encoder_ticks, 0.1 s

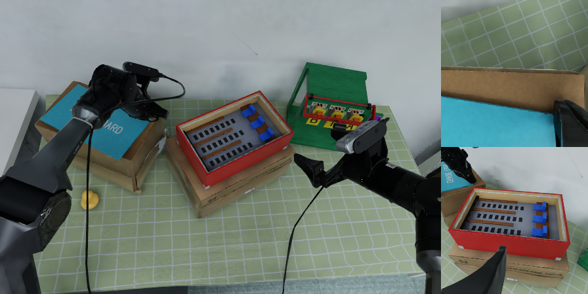R joints -18 64 -57 58 60 -76, 315 -240 345, 70 51 -50, 59 -81 0, 100. L joints -18 116 -109 1 63 -2, 480 139 198, 36 -12 -92, -29 -96 1, 0. Camera 5 2 849, 51 -7 -86, 1 -100 9
1838,2780,1400,2709,2725,1188,100,1847,3373,809,2056,2759,2028,0

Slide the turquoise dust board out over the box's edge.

1838,2780,1400,2709,2725,1188,100,1857,3380,817,2056,2720,2027,0
